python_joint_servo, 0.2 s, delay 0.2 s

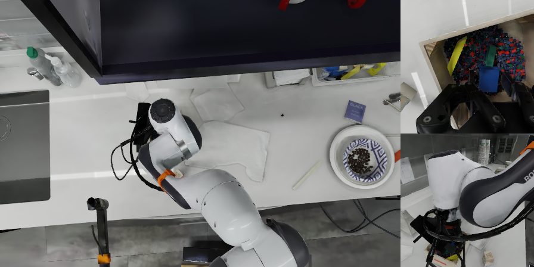R joints 20 31 11 -102 -8 133 129, 569 331 25, 0 0 -100, 100 -7 0, 47. Camera 346 223 1296, 18 1 -98, 4 -100 0
arm.servo_j([0.351, 0.535, 0.195, -1.788, -0.139, 2.326, 2.248])
arm.gripper.move(0.047)

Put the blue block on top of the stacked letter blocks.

arm.servo_j([0.354, 0.542, 0.193, -1.771, -0.141, 2.306, 2.251])
arm.gripper.move(0.000)
